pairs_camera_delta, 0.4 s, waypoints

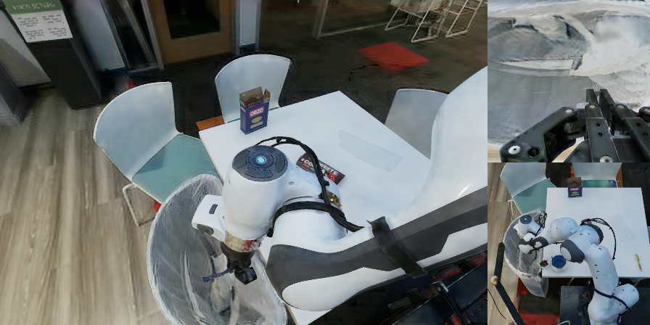R -24 238 544, -13 69 71, 45 68 -58, 9. Camera 672, 2 -65 -76

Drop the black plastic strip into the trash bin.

position x=+5 y=-6 z=+10 rotation rx=+1.3 ry=+2.0 rz=+0.0 grip=-9
